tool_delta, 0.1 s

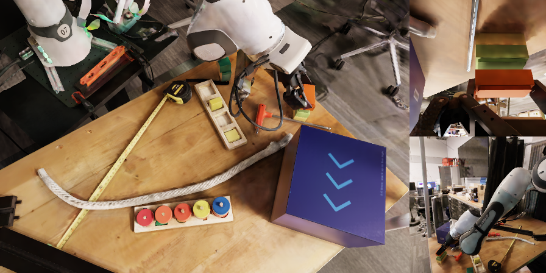R 249 530 382, 64 76 -10, 16 0 99, 63. Camera 602, 0 89 45, 100 0 0

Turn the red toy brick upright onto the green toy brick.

R502500502500500500460
